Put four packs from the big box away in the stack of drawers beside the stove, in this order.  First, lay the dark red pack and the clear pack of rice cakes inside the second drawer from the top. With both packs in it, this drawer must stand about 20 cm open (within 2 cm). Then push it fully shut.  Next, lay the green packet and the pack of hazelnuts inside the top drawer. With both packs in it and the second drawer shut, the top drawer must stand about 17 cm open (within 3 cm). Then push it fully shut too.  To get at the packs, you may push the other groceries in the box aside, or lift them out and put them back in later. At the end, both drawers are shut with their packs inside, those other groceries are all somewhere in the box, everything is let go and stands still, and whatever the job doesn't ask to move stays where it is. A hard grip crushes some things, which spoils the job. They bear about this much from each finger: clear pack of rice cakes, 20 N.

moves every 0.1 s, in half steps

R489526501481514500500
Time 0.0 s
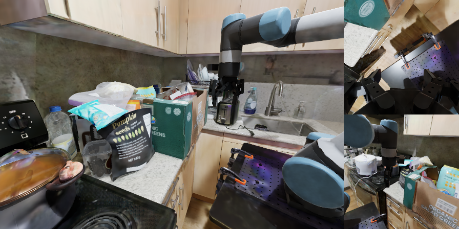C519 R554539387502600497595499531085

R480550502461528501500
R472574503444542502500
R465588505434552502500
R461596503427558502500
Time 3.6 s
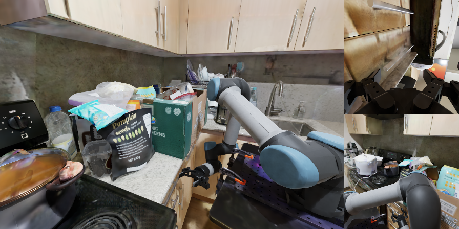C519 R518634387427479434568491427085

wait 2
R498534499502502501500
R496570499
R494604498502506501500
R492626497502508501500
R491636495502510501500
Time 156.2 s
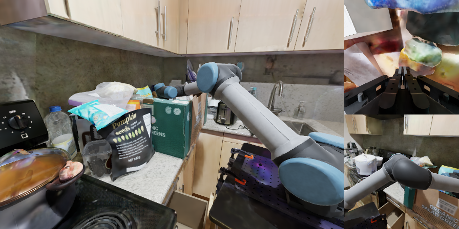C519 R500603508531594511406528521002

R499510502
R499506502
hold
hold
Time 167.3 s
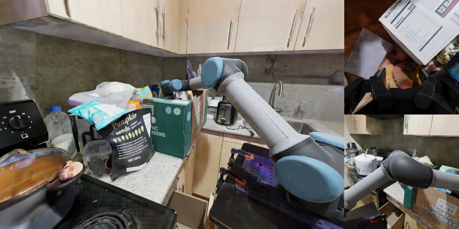C519 R508598496529595486431511429066

hold
R499514502
R499528504
R500544506
R500554506
R501554504
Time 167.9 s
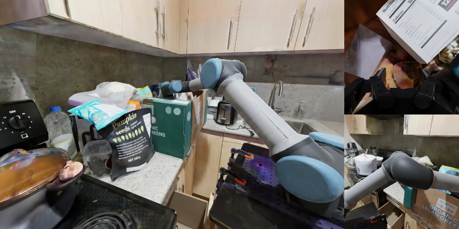C519 R508602496529595486431511429066

R502550505
R503544503
R503538503
R504528501
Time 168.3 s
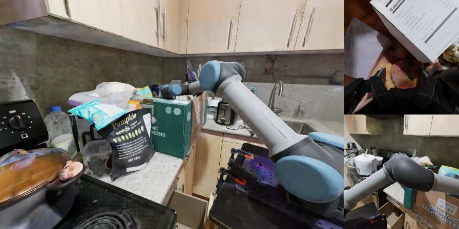C519 R508607497529595486431511429066

R504522501
R504514501
R504512501
R504510499
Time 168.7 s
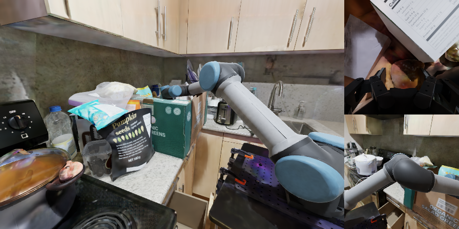C519 R508608497529595486431511429066

R504508499
R503506499
R502504501
hold
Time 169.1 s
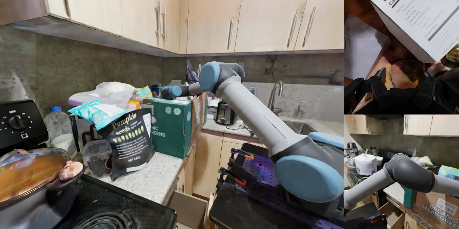C519 R508609497529595486431511429066

hold
hold
hold
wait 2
R500498500500502500494
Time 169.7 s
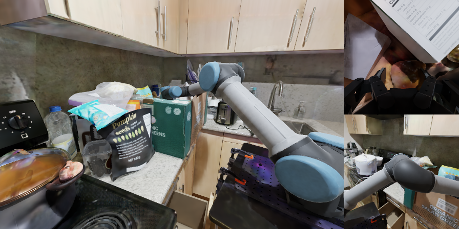C519 R508609497529594486431511429066

R500500500500502500494
R500500500500502500460
R500502500500502500460
R498502499500500500460
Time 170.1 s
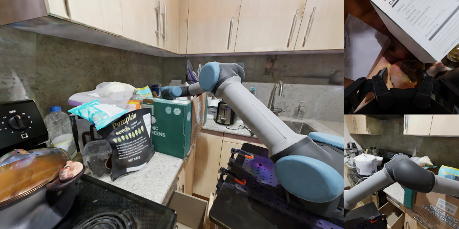C519 R508609497529594485430511429054

R498502499500500500460
R500502500500500500469
R501502498500500500471
R501502498500500500471
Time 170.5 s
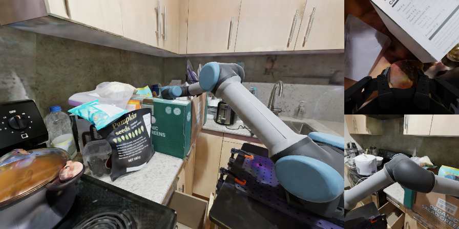C519 R508609497529594485430511429047

R499502497500500500471
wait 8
R501492498
R501480498
R499462497502500505490
R499444497506500508490
R496418499512498515490
R494402498516498520490
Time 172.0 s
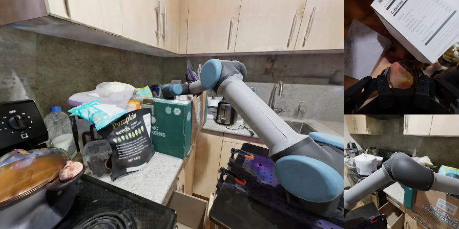C519 R508604497527595487430510430047

R494388498519498524490
R492382497522498527490
R494406498518498521490
R496432499512500515490
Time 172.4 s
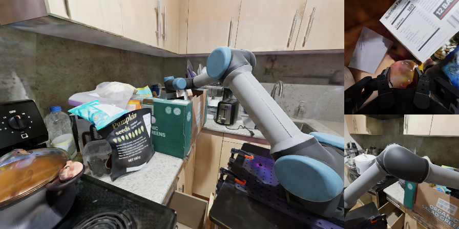C519 R507593497518598494429509430047

R498456499507500509490
R500472500504500506490
R500482500
R500486500
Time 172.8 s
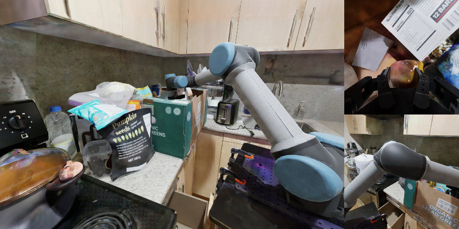C519 R507589496515599496429508430047

R500488500
R500492500
R500496500
hold
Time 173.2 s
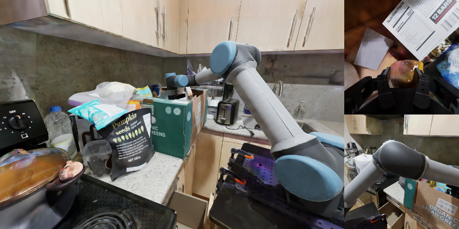C519 R507588496514599497429508430047

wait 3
R508464490501496503490
R515426482502492505490
R521392476502484511490
R522370474503476516490
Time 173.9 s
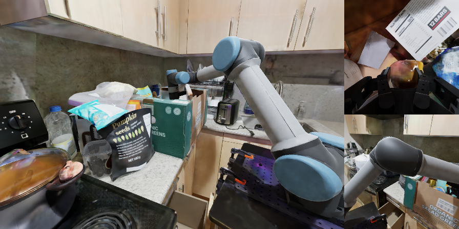C519 R508581495512599499431507428047

R521362476501466522490
R515360480499458527490
R515360482498450531490
R512362485497446533490
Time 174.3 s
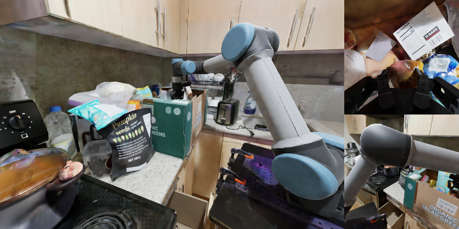C519 R510564493501600500443501418047

R520350479493450532490
R528340474490456530490
R548314459483468526490
R565294446478480520490
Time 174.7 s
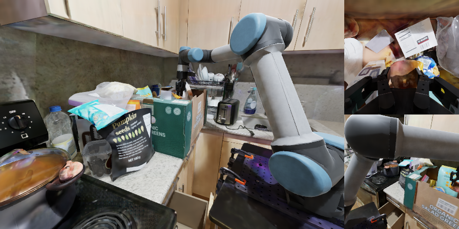C519 R514545490490599494460490409047

R581304405471488517490
R593322365466494514490
R594370321462496512490
R593410287461498510490
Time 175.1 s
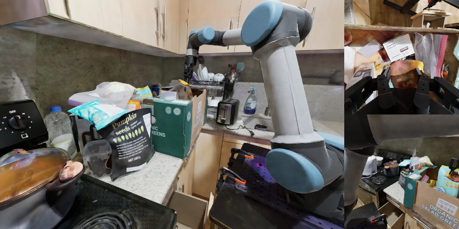C519 R524524475484597480465476410046

R586450263461498510490
R578478250461498510490
R551510242456498512490
R527534238448498516490
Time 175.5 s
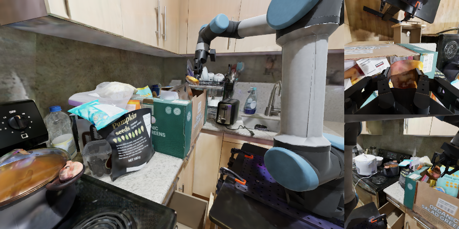C519 R533520446480591464467460415046

R499558239443498518490
R481572242440498520490
R468580244438498521490
R460586243438496521490
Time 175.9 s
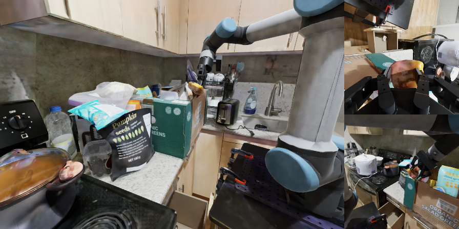C519 R532528415474578443472438427046

R457588244438496521490
R455588243438496521490
R457588244438496521490
R457588244438496519490
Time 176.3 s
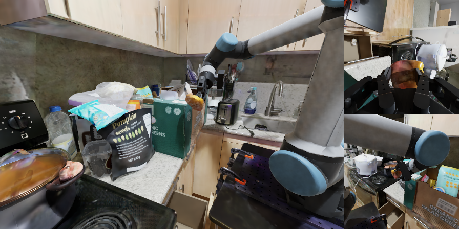C519 R527539385468558425480419445046

R456606260440496520490
R457626276440498520490
R458664322447498518490
R459700367454498516490
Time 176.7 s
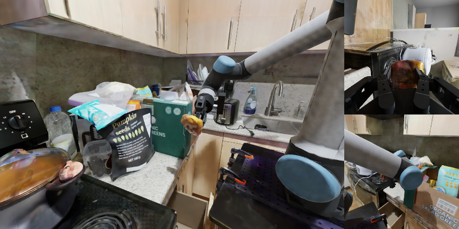C519 R521554359465536413488407466046

R459726403459500513490
R460744427464500513490
R460754439466500512490
R462758445466500512490
